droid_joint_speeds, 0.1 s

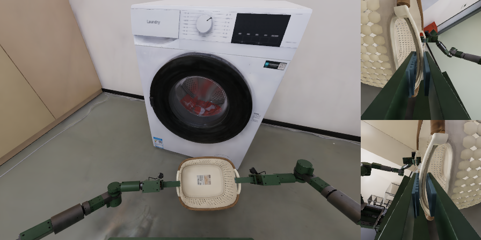R joints 126 -46 -140 -66 -33 -76 135, 478 -272 212, -1 100 -9, 49 -7 -87, 10. L joints -96 -70 142 -82 56 -39 -126, 460 17 213, 10 -99 -9, -49 -12 86, 9. Torso joints 155. Base. Camera 139 -2 893, 75 1 -66, 0 -100 0

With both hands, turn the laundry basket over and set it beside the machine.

[-0.31, 0.08, 0.30, -0.17, -0.02, 0.02, -1.25, 1.00, 0.30, -0.13, -0.25, -0.19, 0.36, 0.00, 1.10, 1.00, 0.000, 0.000, 0.000, 0.00]
